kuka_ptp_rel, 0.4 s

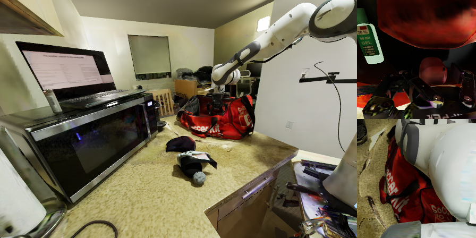R joints -26 21 6 -106 6 122 -112, 578 -189 83, -5 14 -99, -100 1 5, 74. Camera 347 613 408, 54 -76 -37, -83 -55 -7

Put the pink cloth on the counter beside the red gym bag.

PTP_REL {A1 0.13, A2 0.23, A3 0.06, A4 0.29, A5 -0.50, A6 -0.22, A7 0.43}
GRIP(29.4)
